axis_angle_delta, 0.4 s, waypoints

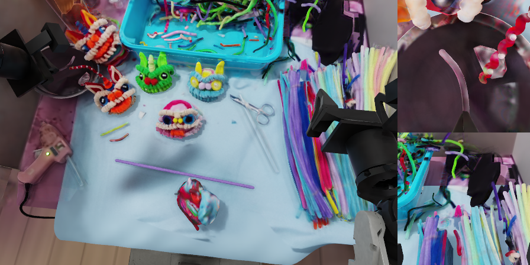R 448 -253 153, 93 -1 -36, -2 -100 -1, 89. L 511 321 75, 42 -5 -91, -77 -54 -33, 0. Camera 253 -38 510, 31 6 -95, 9 -100 -4

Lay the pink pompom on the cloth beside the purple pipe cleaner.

right position: 0.1 0.0 0.2
left position: -5.4 -3.7 4.8; rotation: 0.05 -0.84 -0.54 5.5
